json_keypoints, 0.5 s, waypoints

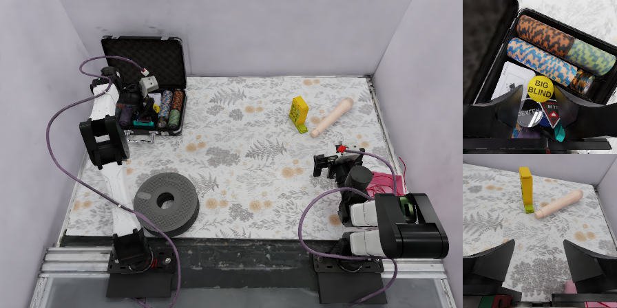R 320 -290 95, 98 11 -15, 13 -99 9, 91. L 576 348 45, 40 -65 -64, -89 -43 -13, 61. Camera -181 22 943, 51 1 -86, 0 -100 -2
{"right": {"points": [202.6, -303.5, 113.1, 313.3, -235.0, 90.0, 327.6, -344.7, 100.0]}, "left": {"points": [527.7, 426.0, 121.9, 540.2, 330.6, 39.7, 612.1, 365.2, 49.8]}}

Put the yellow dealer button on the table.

{"right": {"points": [202.6, -303.5, 113.1, 313.4, -235.0, 90.1, 327.6, -344.7, 100.1]}, "left": {"points": [528.7, 426.7, 121.8, 551.2, 336.7, 40.6, 601.8, 361.1, 47.3]}}
